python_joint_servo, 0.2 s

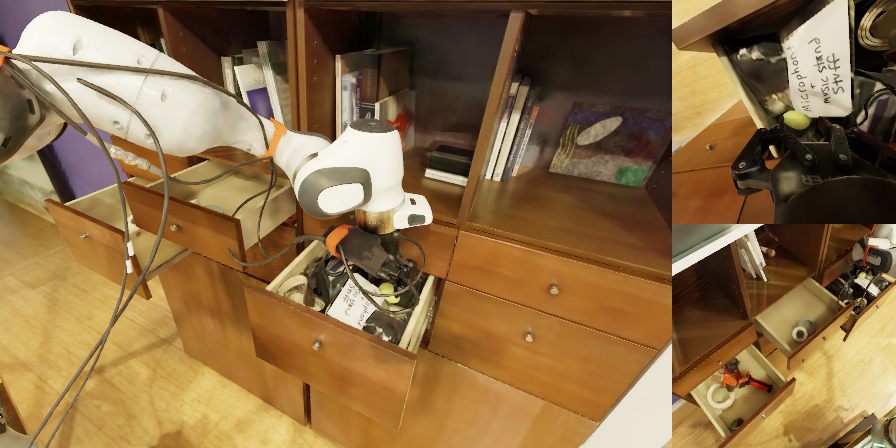R joints -20 30 -19 -93 12 132 -28, 593 -420 -151, 13 -11 -98, 24 97 -8, 64. Camera 101 -595 320, 72 44 -53, 53 -85 2
arm.servo_j([-0.342, 0.516, -0.323, -1.629, 0.208, 2.301, -0.487])
arm.gripper.move(0.064)

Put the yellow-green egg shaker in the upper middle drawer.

arm.servo_j([-0.357, 0.555, -0.312, -1.613, 0.226, 2.350, -0.509])
